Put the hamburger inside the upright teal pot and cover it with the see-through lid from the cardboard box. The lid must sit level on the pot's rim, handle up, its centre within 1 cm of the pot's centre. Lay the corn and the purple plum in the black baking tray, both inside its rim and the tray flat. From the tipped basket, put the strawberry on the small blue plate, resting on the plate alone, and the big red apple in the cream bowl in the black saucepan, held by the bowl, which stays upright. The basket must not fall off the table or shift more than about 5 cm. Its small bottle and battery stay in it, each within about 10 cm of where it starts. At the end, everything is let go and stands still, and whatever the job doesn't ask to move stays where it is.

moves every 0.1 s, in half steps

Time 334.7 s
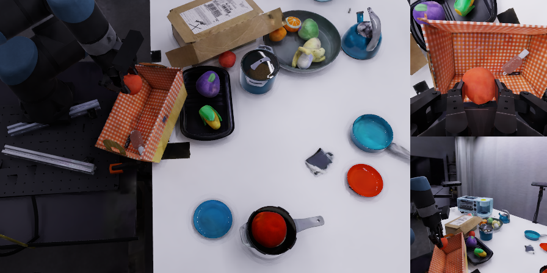C564 R448694382519598504464511407039

R502474499
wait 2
R506496494
R517490475498504501490
R535484450499508503490
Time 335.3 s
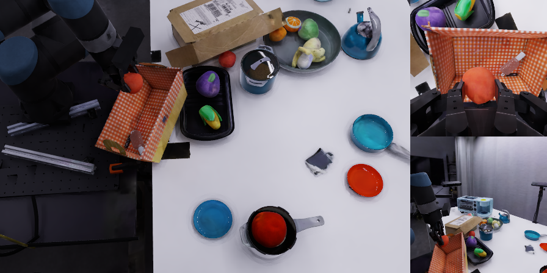C564 R449691381520598503464510407039

R555480423499512506490
R573482398499514506490
R588492376497516507490
R598508358497518507490
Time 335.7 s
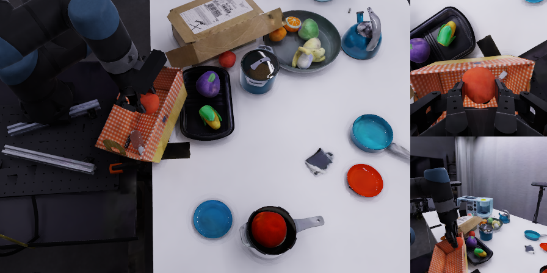C564 R463688360516599501455508411039

R606526346497520507490
R609546339497520507490
R608566338497520507490
R601584345498518508490
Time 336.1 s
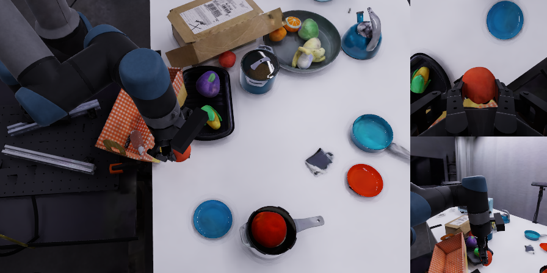C564 R481695335512599498445505416039

R590596358497518507490
R576600377497516507490
R561592398496514505490
R544576423498510504490
